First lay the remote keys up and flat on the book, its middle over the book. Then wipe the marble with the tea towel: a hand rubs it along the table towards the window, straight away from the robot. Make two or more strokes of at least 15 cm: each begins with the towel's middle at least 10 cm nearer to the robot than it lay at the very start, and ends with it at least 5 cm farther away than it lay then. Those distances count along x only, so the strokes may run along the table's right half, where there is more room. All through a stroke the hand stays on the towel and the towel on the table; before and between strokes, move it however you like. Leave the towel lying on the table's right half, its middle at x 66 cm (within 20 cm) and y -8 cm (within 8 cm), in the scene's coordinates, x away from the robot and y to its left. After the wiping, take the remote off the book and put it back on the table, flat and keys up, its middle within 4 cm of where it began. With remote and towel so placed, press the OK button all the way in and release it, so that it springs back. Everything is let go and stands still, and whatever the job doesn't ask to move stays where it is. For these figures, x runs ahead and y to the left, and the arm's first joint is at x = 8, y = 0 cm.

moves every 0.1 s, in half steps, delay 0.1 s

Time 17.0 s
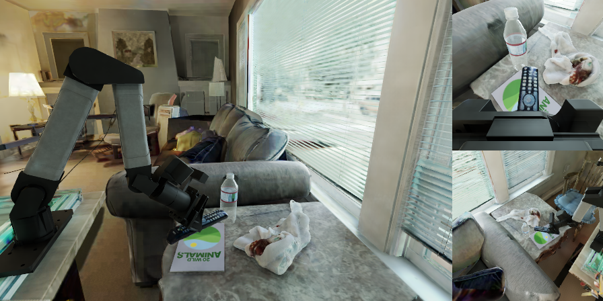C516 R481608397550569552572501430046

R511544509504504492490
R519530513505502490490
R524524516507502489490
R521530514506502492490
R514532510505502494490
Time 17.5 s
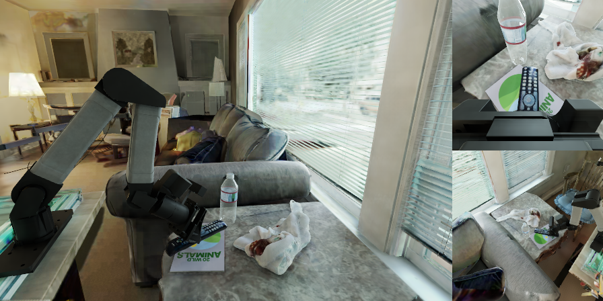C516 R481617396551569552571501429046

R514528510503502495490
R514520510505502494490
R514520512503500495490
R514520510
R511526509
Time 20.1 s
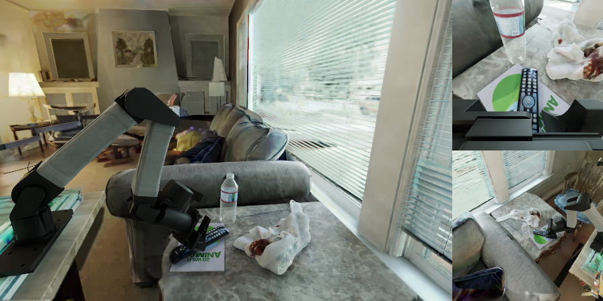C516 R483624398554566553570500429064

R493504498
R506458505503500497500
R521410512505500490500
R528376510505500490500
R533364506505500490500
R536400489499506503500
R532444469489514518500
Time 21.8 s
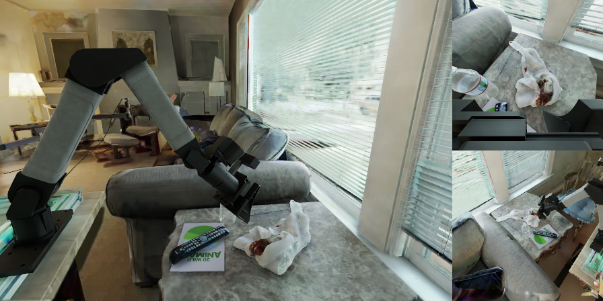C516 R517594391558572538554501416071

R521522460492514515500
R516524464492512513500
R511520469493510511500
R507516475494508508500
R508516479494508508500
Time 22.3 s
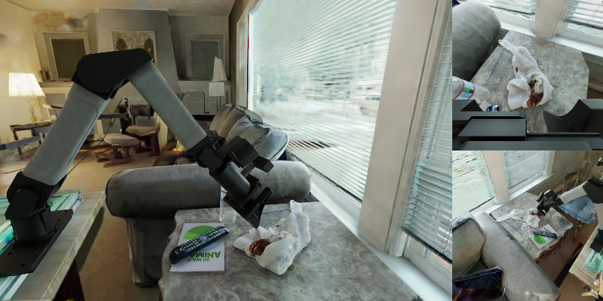C516 R522594386556576533549501413071

R510514478495508506500
R514514477495508506500
R513514475495508506500
R514514477495508506500
R509514481495506504500
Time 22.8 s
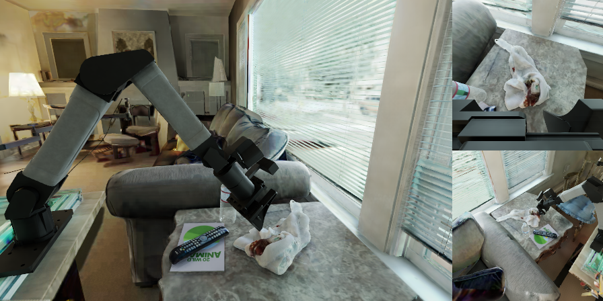C516 R524595384556577531548501412071

R503512484495504504500
R500514487495504504500
R500512487497504503500
R503512489496504501500
R503512489
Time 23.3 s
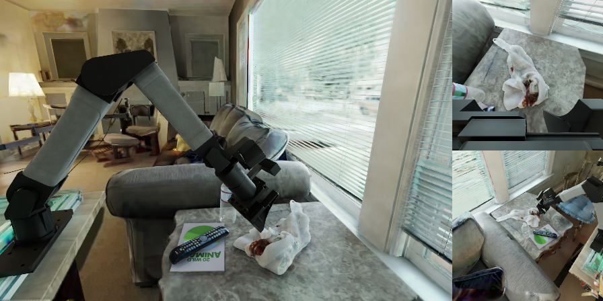C516 R525595383555578530547501412071

R503510491
R502506493
R503500497
R504496499
R503496501
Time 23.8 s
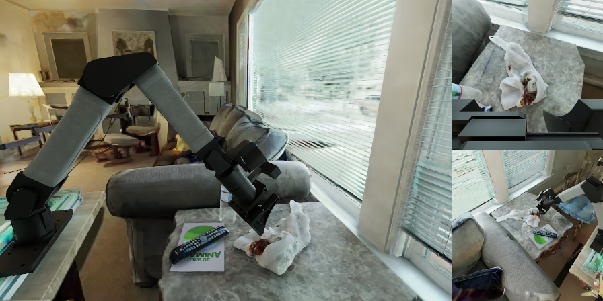C516 R525597382555579528545500411071

hold
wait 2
R519518507
R536536514
R545556517
R536564516
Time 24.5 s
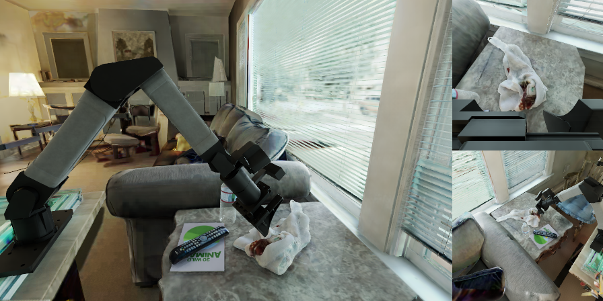C516 R529599383556578528545500411071

R523550514
R519540513
R519528513
R521524512
R516522512
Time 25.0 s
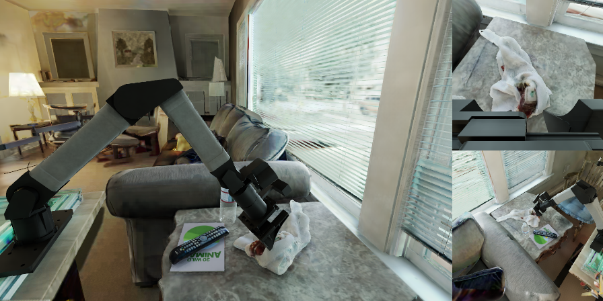C516 R532609384553580527545500411071

R512516511
R509514510
R509512510
R509514510
R509518510
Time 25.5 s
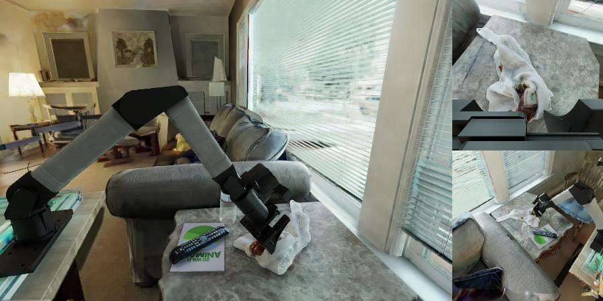C516 R534613384554579527545500411071

R507520508
R505516509
R502514508
R500512508
R500512508
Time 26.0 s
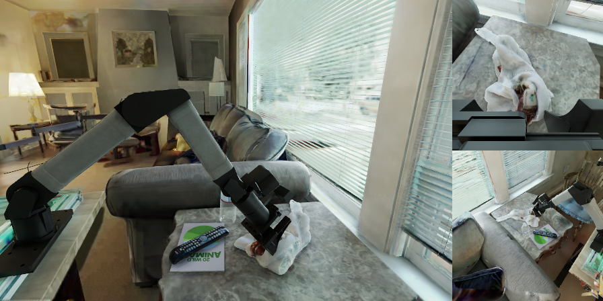C516 R535614384555579527545500410071

R500512508
R500512508
R497512505
R495512506
R493512504
R493512504
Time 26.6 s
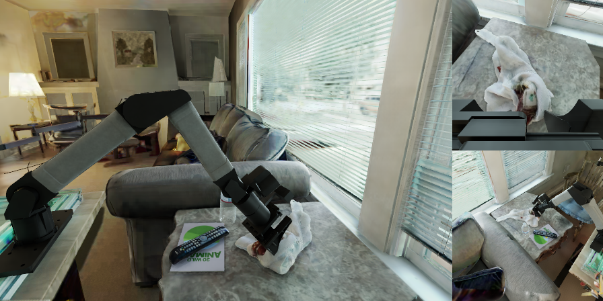C516 R536614384557578528544500410071

R493512504
R490512503
R490510503
R490510503
R490510503
R490510503
R490510503
R490510503
R490510503
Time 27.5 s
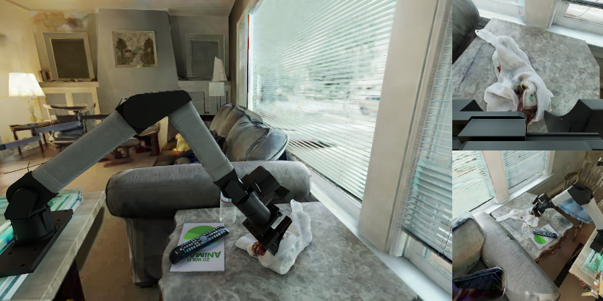C516 R536615384557578528544500410071

R490510503
R490510503
R490510503499498504460
R490510503499498504460
R488510502500498506460
R484510503498498507460
R484510503498498507460
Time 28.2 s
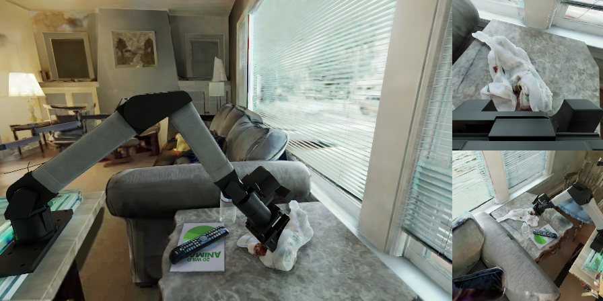C516 R537615385558577528544499410044

R485510500498498507460
R493464490501500502490
R499420477501502496490
R493420450
R489424424501506496490
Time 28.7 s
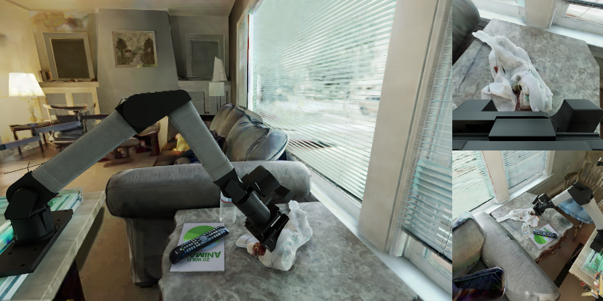C516 R536614385557577528544500410044

R502430411501506489490
R507440401502508487490
R510442405501506483490
R515440414502502480490
R519436414501502477490
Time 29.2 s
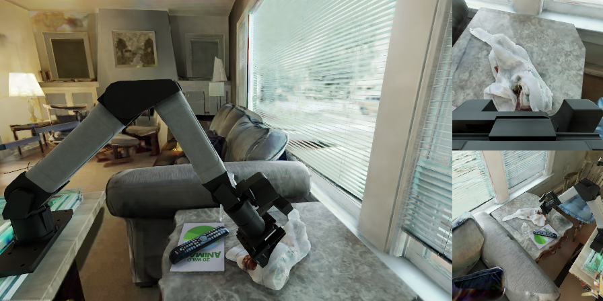C516 R527613368552582525539503408044

R518436409501502475490
R518436411499504475490
R504440413499502475490
R498442419498502473490
R494444426498502473490
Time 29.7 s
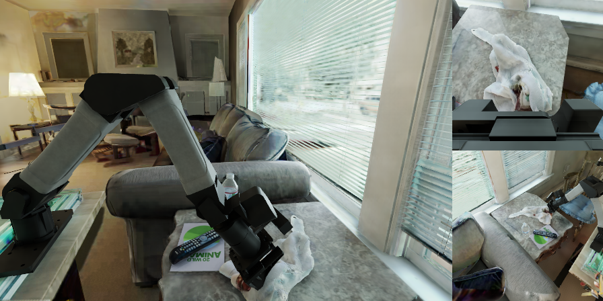C516 R522614353553582524536505407044

R485452438496502474490
R478458444496502474490
R472462450494502475490
R471468455495504478490
R475472460493504479490
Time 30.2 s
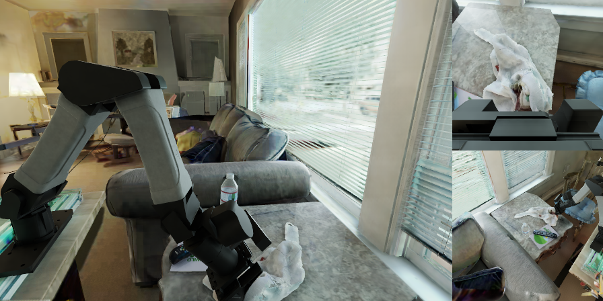C516 R510615344555580524534505406043

R480476462494504481490
R481478466493502485490
R485480467492502488490
R484484469491502492490
R482486470492504494490
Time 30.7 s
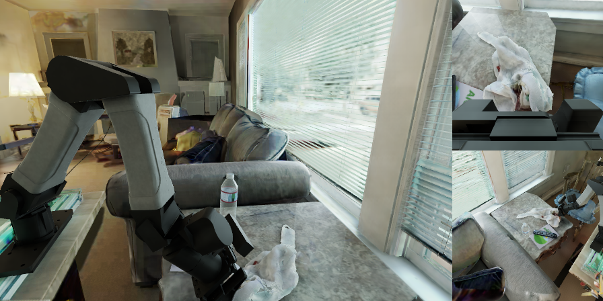C516 R504615342560576525533505406043

R480488471492504496490
R478490471491504499490
R477494472492504500490
R475496472492504500490
R473496473492504502490
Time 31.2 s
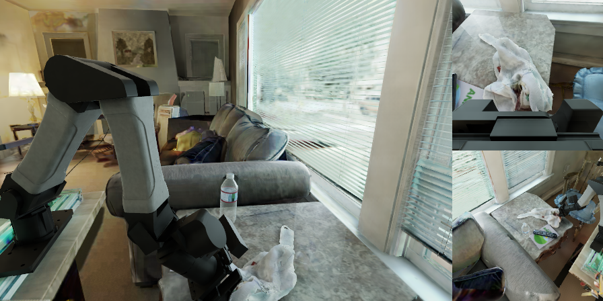C516 R503616341562575525533504406043

R475496474492504502490
R478496476490504503490
R480496475490504503490
R480496475491504505490
R482496474493504504490
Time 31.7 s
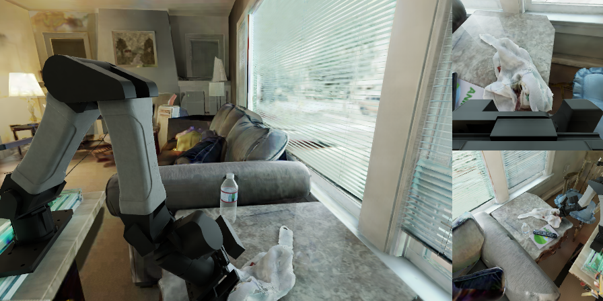C516 R502616341562574525533504406043

R482496474493506504490
R483496478493504504490
R490496482492504502490
R499494490494502500490
R505494494
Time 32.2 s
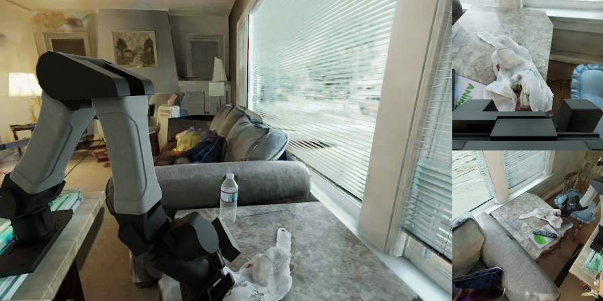C516 R499616339561576523532503405043

R507494496
R510494497
R510494497
R510494497
R510494499
R510494499
R510494499
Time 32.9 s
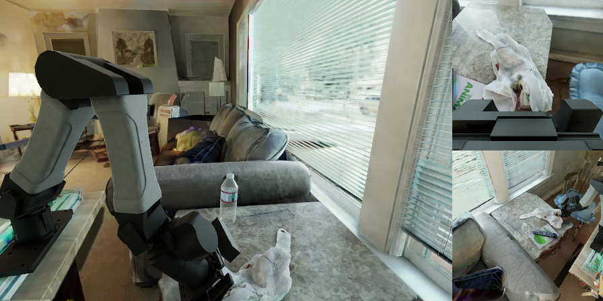C516 R498616338560577522532502405043

R510494499
R508494500
R508496500
R508496500
R509496501
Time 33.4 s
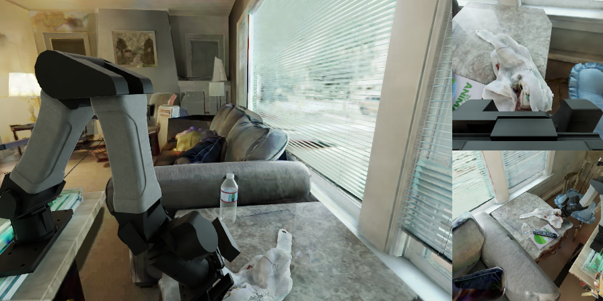C516 R498616338560577521531502405043

R507496502
R507496502
R506496500
R504496501
R505498503
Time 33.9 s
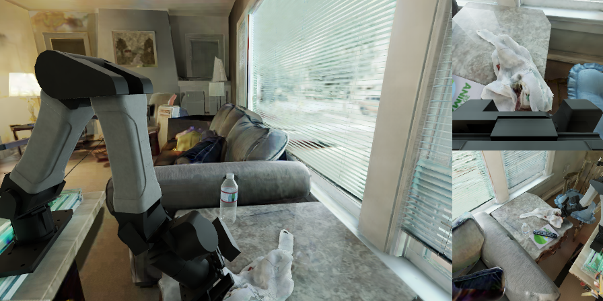C516 R499616337561577521531501405043

R503498503
R503498503
R503498503
R501498504
R501498504
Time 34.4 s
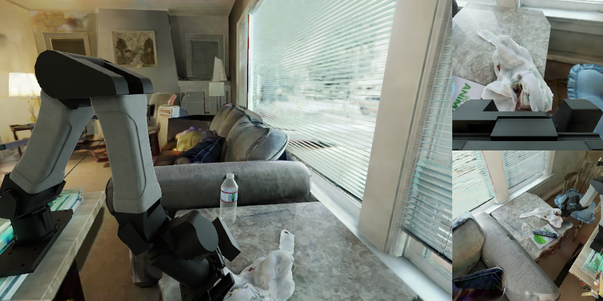C516 R499615337561576520531500405043

hold
hold
hold
hold
hold
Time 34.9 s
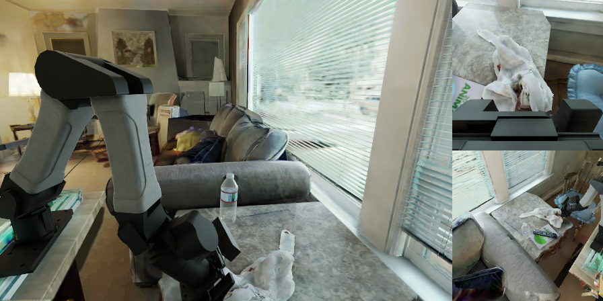C516 R499615337561576520531500405043

hold
hold
hold
hold
hold
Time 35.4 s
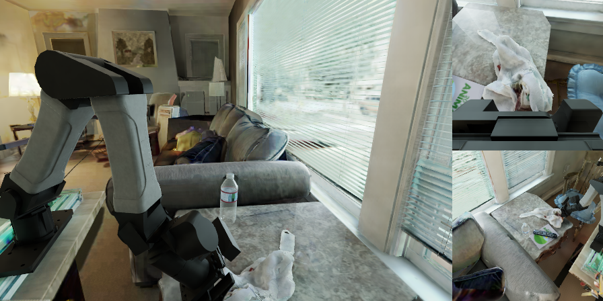C516 R499615337561576520531500405042

hold
hold
hold
hold
hold
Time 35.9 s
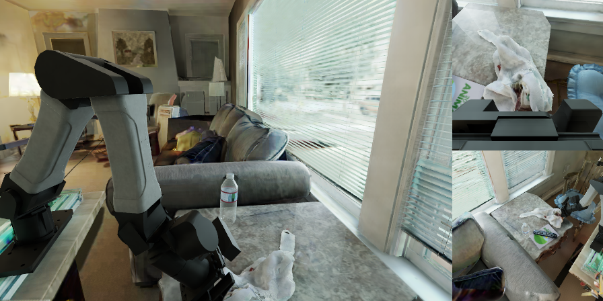C516 R499615337561576521531501405042

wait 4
R514502504
R528506510501500502490
R557506514
R576510520
R547520517502504508490
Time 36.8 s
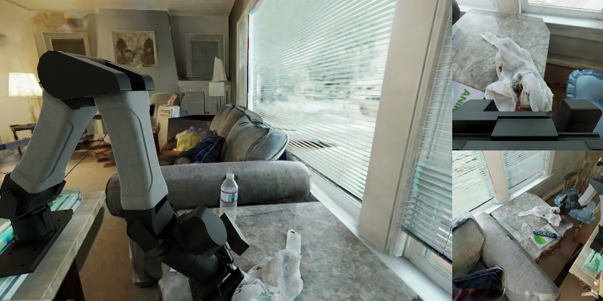C516 R507613338564574521533499405042

R537530518502506514490
R533538519502506518490
R544540520502506518490
R556534525501504516490
R555532523500504515490
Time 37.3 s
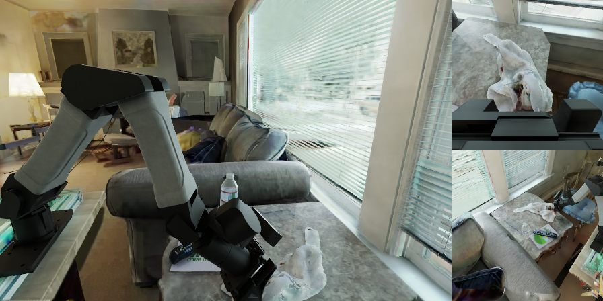C516 R522612342565573522533499406042

R557536520501506516490
R532540515501506516490
R532542515502506518490
R537544518502506518490
R553544521501506516490
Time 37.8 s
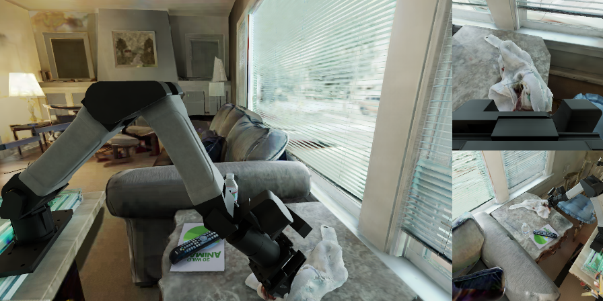C516 R537611346565573522533499406042

R537540518500504515490
R535538518498504515490
R537542518499504517490
R547546517499504517490
R550546520499504517490
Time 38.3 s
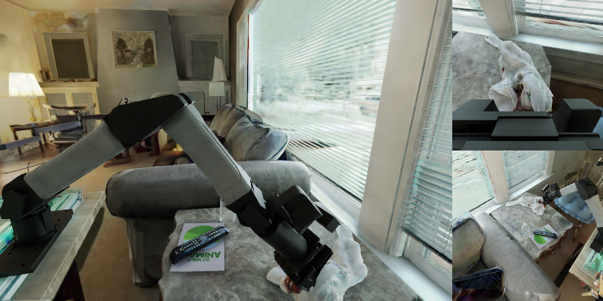C516 R553610350565573522533499406042

R549546522499504517490
R522550516500504519490
R508550512500504519490
R501552510500506521490
R506530505500506515490
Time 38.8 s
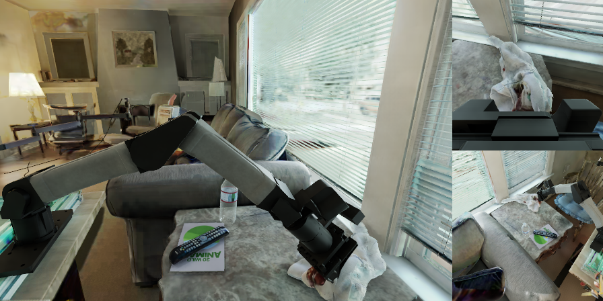C516 R566609354566572522533499406042

R503504503499504509490
R479496498498504507490
R469492493499504503490
R443494486
R437488480
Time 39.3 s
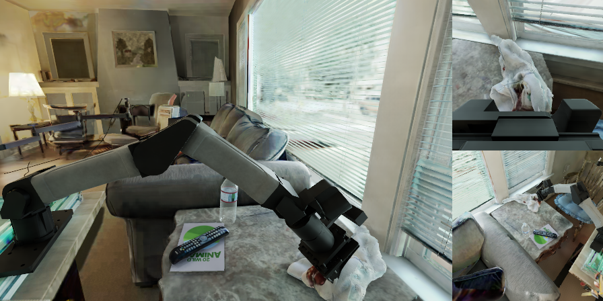C516 R564610354563575521532500405042

R436484476498502494490
R440484468499502490490
R455484470498500488490
R453486469498500488490
R447488472498498488490
